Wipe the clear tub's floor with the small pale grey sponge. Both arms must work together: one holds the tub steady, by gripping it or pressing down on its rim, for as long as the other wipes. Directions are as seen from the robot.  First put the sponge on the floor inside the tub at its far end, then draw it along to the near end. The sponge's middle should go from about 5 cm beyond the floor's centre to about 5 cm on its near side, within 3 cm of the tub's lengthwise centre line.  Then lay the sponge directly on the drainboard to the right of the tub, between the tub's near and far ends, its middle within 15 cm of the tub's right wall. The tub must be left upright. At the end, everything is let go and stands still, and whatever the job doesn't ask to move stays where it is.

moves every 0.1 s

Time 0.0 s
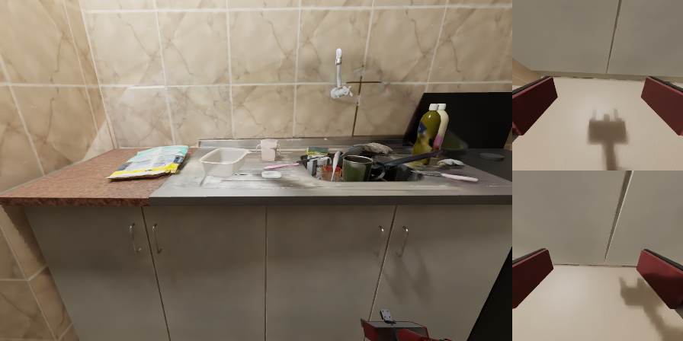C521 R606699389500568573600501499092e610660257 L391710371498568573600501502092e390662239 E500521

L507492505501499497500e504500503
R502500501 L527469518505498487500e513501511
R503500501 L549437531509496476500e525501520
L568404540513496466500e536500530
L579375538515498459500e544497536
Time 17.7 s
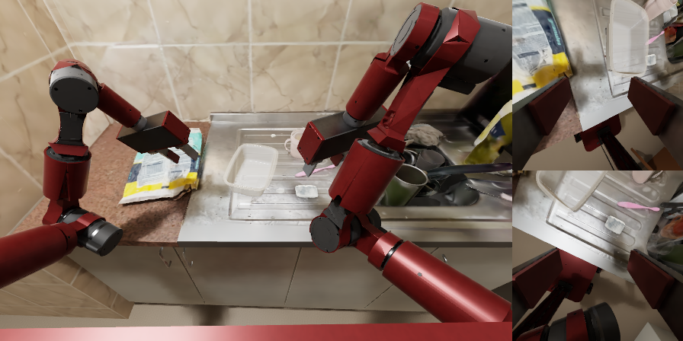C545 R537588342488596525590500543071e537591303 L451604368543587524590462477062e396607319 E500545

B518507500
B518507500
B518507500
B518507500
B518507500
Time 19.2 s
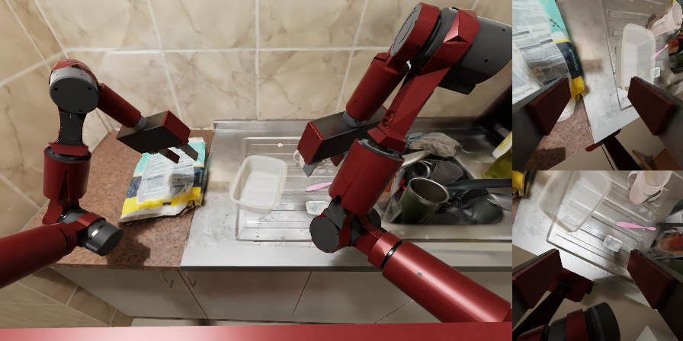C545 R537588342488596525590500543071e537591303 L451604368543587524590462477062e396607319 E500545

B518508500
B518508500
B513506500
B508504500
hold
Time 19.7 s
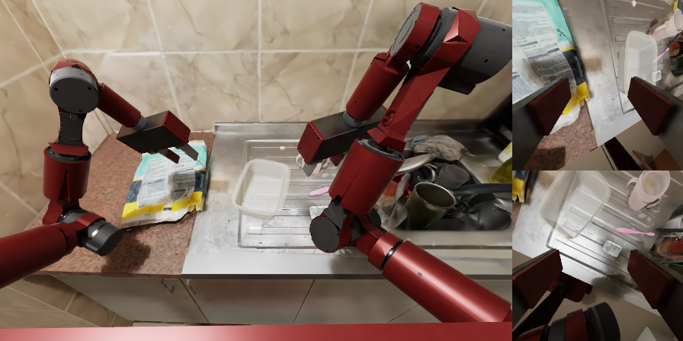C545 R537588342488596525590500543071e537591303 L451604368543587524590462477062e396607319 E500545

hold
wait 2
L503501502499500500500e502499501
L512504505497501500500e508497502
L523509508495503500500e515494503
L533514511494504500500e521492504
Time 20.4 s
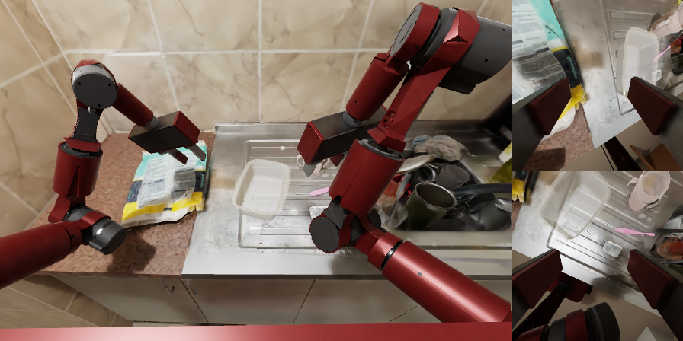C545 R537588342488596525590500543071e537591303 L457607371543588518589461477062e400605320 E500545

L540518512493505501500e526490505
L543520511493505502500e529488505
L545522509493505502500e531487504
L542523505493505502500e529487503
L538523502494505503500e527487502
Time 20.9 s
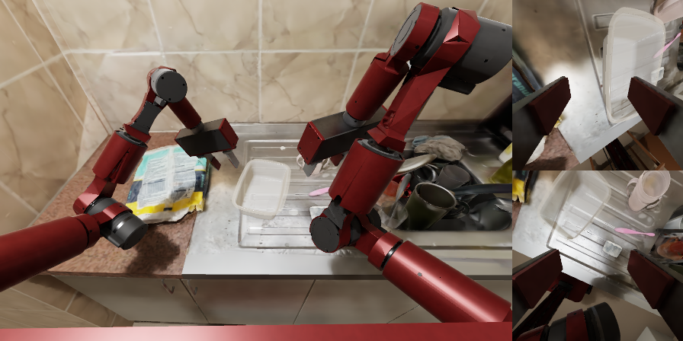C545 R537588342488596525590500543071e537591303 L480620376541591502588461474062e414600322 E500545

L531519501496504503500e523489501
L522515500497503502500e518491500
L513508499498502501500e510494500
L505503499e504497500
hold
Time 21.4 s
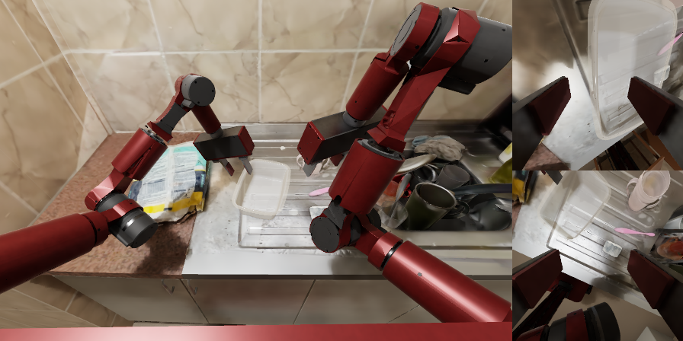C545 R537588342488596525590500543071e537591303 L488625376538592497588462472062e421596322 E500545

hold
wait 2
R501501501500499500500e500500500
R502504503500496500500e500502499
R503509505499492499500e500504498
R505514506499489499500e500506496
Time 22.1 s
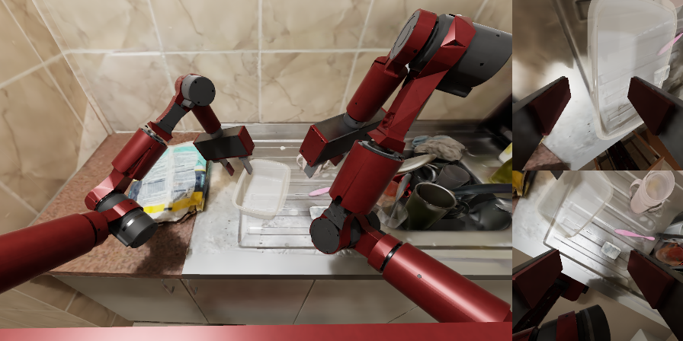C545 R538591344487596523586499551071e537593303 L488625376538592497588462472062e421596322 E500545

R507518508499486499500e500508495
R508523509498484498500e500509494
R508526509498482498500e500510493
R509530509498480499500e500511492
R510533508499480499500e500511492
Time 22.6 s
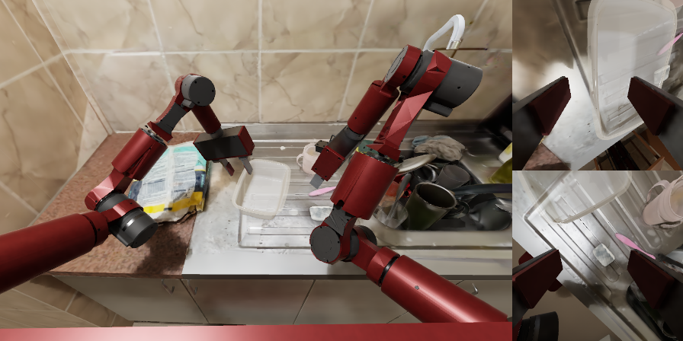C545 R542603349483597517566498575071e537597300 L488625376538592497588462472062e421596322 E500545

R510536507499479499500e500512491
R510537505498479499500e500511491
R510539504498480500500e500511491
R509537502499480500500e500511491
R509536500499481500500e500510491
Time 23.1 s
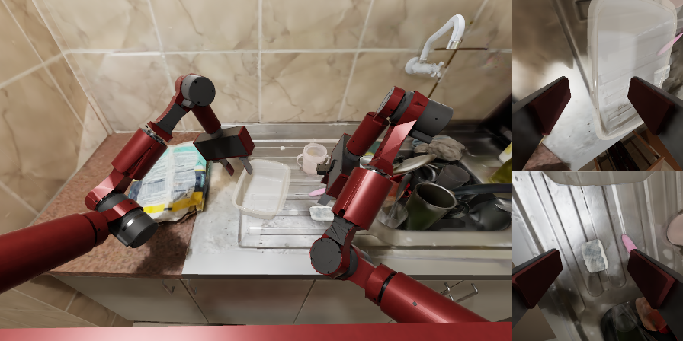C545 R548622352480598508531499595071e537603295 L488625376538592497588462472062e421596322 E500545

R508533499499484501500e500509492
R507529498500486501500e500508493
R505524497500488501500e500506494
R503517497499492501500e500504496
R502510498499496500500e500502498
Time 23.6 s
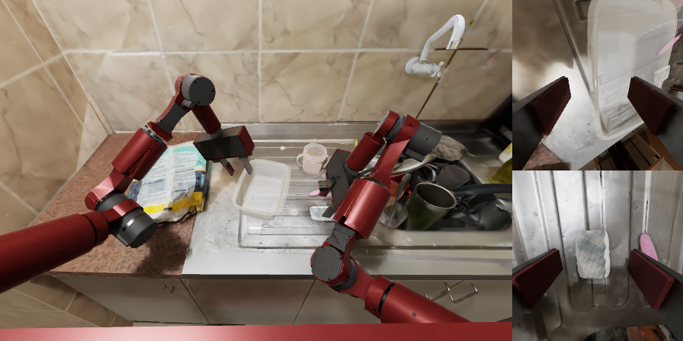C545 R551637351477597501507500600071e537607292 L488625375538592497588462472062e421596322 E500545

R501504500e500501499
hold
hold
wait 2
R500502499 L502502501
R499504499500499500500 L503505501
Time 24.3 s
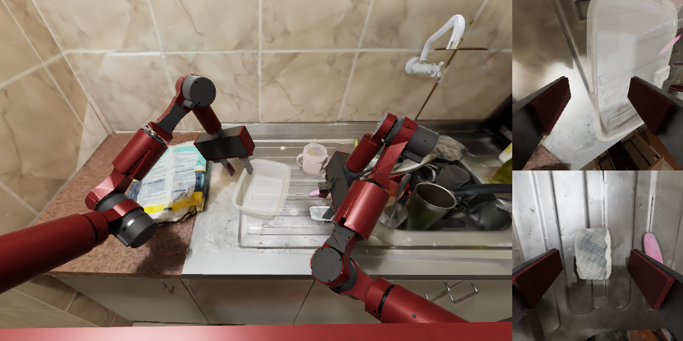C545 R551638351478597501506500600071e537608292 L488626376538592496588462472062e422596322 E500545

R499505499 L503506501
R500504499 L503506501
R500503499 L502505501500501500500
R499503499500499500500 L502504501
R499503499 L502503500
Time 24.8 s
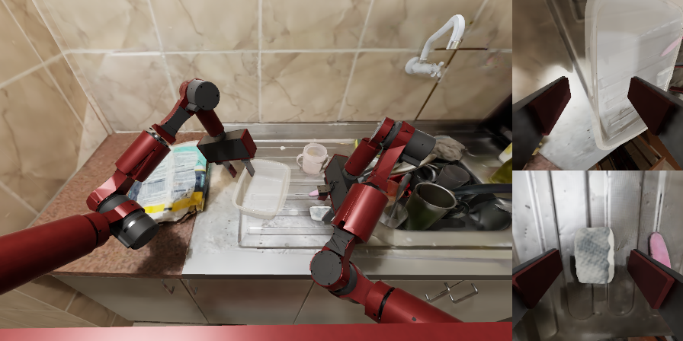C545 R551641350478597500505501600071e537609291 L490629376538592496588462471062e422597322 E500545

R500504499 L501502500
R500504499e504506498 L501502501
R499503500e504506498 L502502501
R500503500 L501502500
R500502500 L501502500
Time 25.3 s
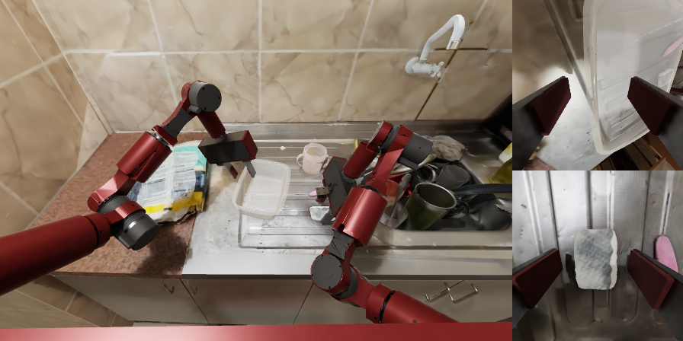C545 R550643350477597500504501600071e537611290 L490630376538592496588462471062e423597322 E500545

R500502500
R500502499 L501501500
R500502499
R500502500 L501501500500501500500
R500502500 L501502501
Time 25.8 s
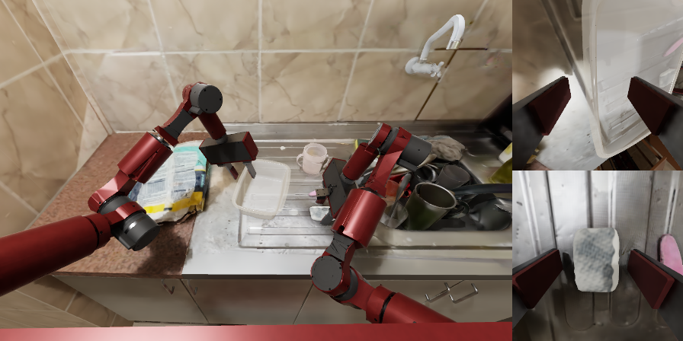C545 R550644349477597500504501600071e537611289 L491631377538592496588462470062e423597322 E500545

R500502500 L501502501
R500502500 L501501500
R500502500 L501502500
R500502500 L501502500
R500502500
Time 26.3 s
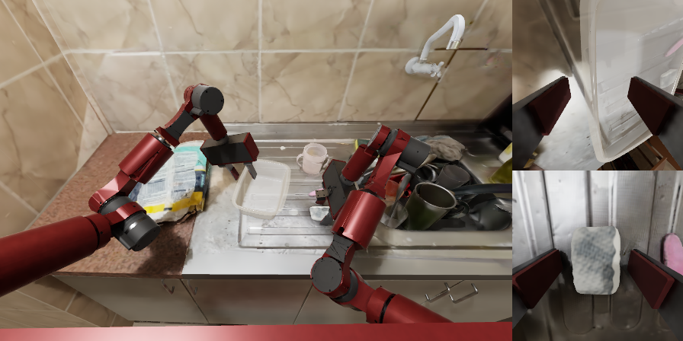C545 R551645350478597500504500600071e537612289 L491632377538592496588462470062e423597322 E500545

hold
hold
hold
hold
R500500500500499500460 L500500500500500500460
R500499500500499500460 L500500500500500500460
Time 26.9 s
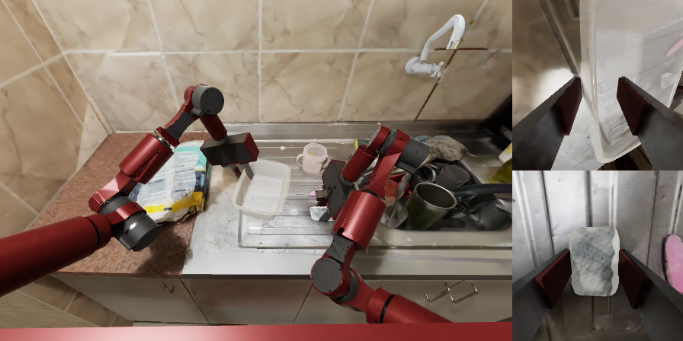C545 R550645350477597500503500600047e537612288 L491632377538592496588462470037e423597321 E500545

R500499500500500500483 L500500500500500500463
R500500500501500500489 L500499500500500500474
R500500500500500500489
R500499500500500500489
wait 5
R497489504500502500490e501495505
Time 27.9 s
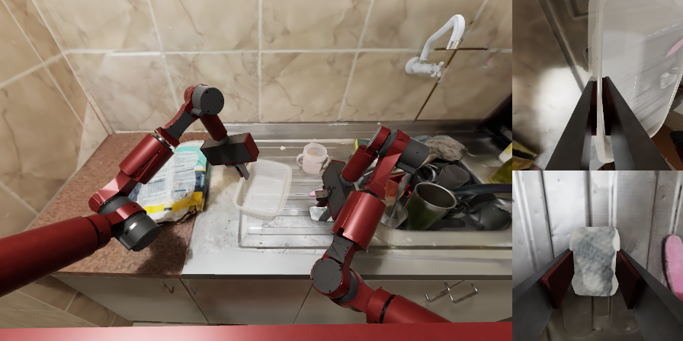C545 R550646350477597501503500600041e537612288 L491632377538592496588462470005e423597321 E500545

R489464511500507500490e502486515
R484447513500510500490e503479522
R488456510501508500490e502482517
R494480504501503500490e501491508
R499496501
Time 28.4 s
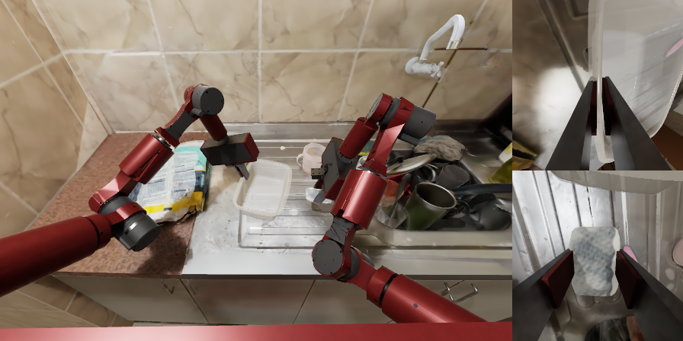C545 R545628354477597504516500599041e538605295 L491632377538592496588462470005e423597321 E500545

hold
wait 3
R498499503e500498501
R492497510501502500490e501497503
R485494520502505500490e503496506
R478492527503506501490e505495508
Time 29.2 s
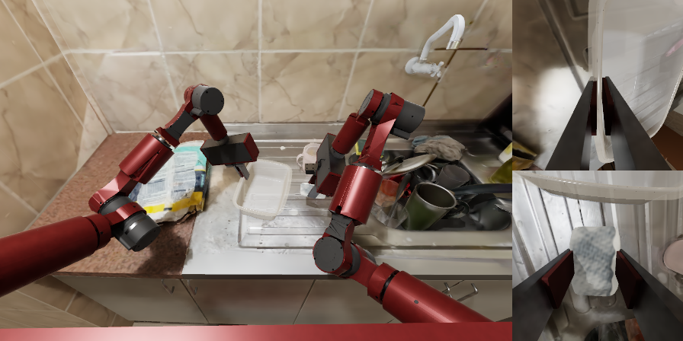C545 R541627358477597505519499598041e539604297 L491632377538592496588462470005e423597321 E500545

R472491529504507502490e505494509
R467491530503508503490e505493509
R464492529502508504490e506492511
R464494524501508505490e506493510
R466495519500508505490e505493509
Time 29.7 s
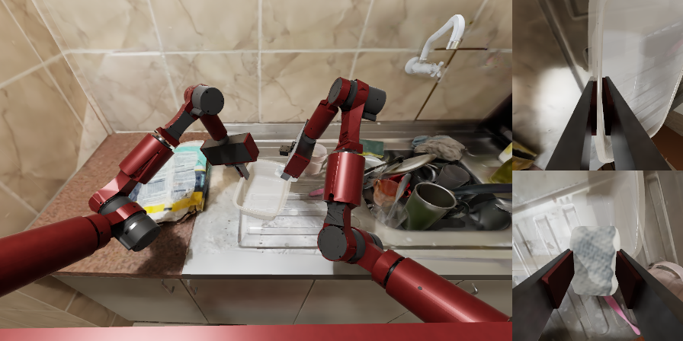C545 R522623374472595514537497593041e542601302 L491632377538592496588462470005e423597321 E500545

R470496515499507504490e505493508
R477497511499506504490e504494507
R487498506499503502490e502496504
R495499502e501498502
hold
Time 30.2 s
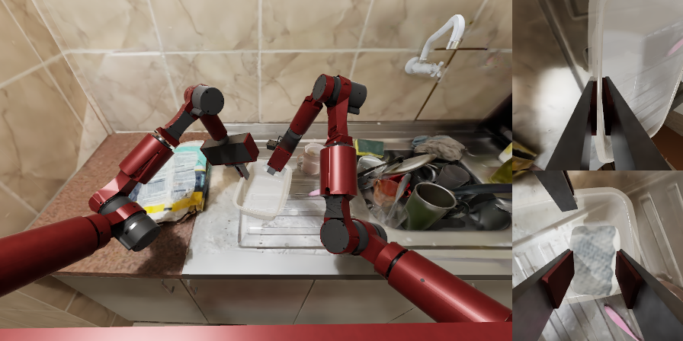C545 R513622377469594514543501590041e543599304 L491632377538592496588462470005e423597321 E500545

hold
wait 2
R499505501
R497511502
R496513501
R496513501
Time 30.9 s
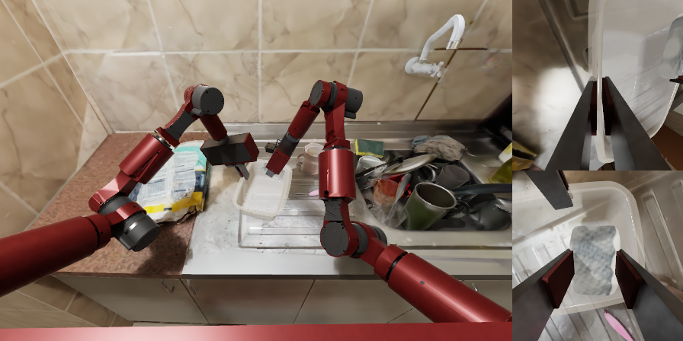C545 R512626378469594514543500590041e543600303 L491632377538592496588462470005e423597321 E500545

R497513501
R497513501
R497508501
R497508501
R497511501
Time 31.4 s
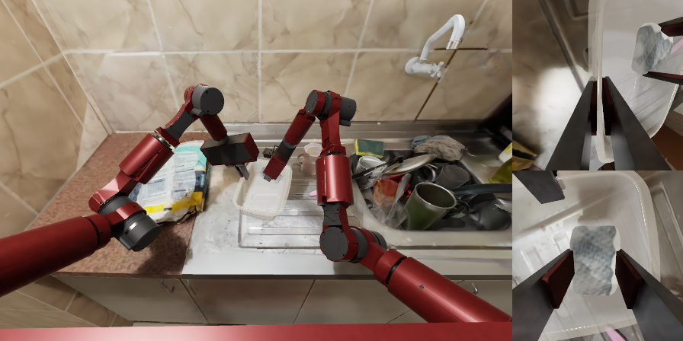C545 R511632379469594515543500590041e543602302 L491632377538592496588462470005e423597321 E500545

R497513501
R496513501
R496513501
R496513502
R498508501
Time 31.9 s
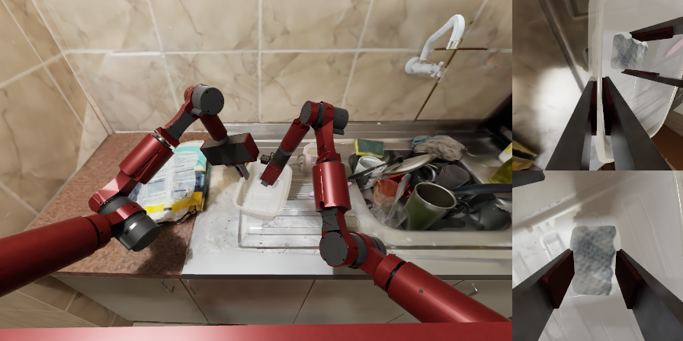C545 R509639380469594514543500590041e543605300 L491632377538592496588462470005e423597321 E500545

R498507501
R497509501
R498509500
R500507500
R500505500
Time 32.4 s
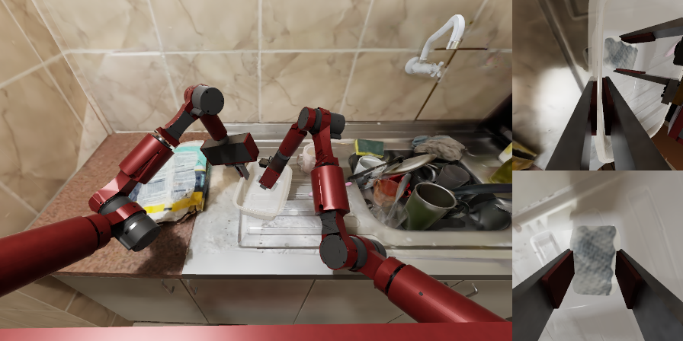C545 R508643380469594514543500590041e544606300 L491632377538592496588462470005e423597321 E500545

R500505500
R500503500
R500502500
R499501499
R499500497
